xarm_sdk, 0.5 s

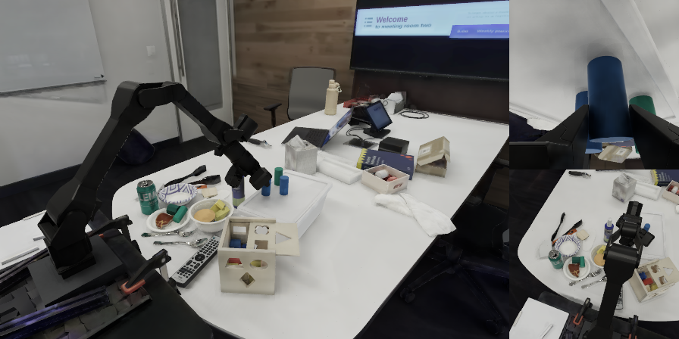R 551 -30 170, 57 -25 -79, 41 91 1, 25. Camera -63 -586 617, 64 63 -44, 70 -72 -1
arm.set_servo_cartesian([550.9, -30.2, 170.3, 179.6, 38.2, 155.5])
arm.set_gripper_position(248)

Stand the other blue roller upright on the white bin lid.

arm.set_servo_cartesian([551.3, -29.9, 172.4, 179.6, 38.2, 155.4])
arm.set_gripper_position(513)
